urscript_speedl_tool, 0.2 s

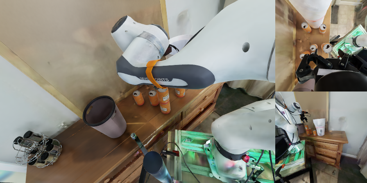R -2 434 433, 26 95 15, 60 -4 -80, 87. Camera 725, -20 73 65, 96 27 0

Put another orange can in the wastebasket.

speedl(in_tool([-0.003, -0.003, -0.004, -0.01, 0.02, 0.01]), a=5)
rq_move(0)
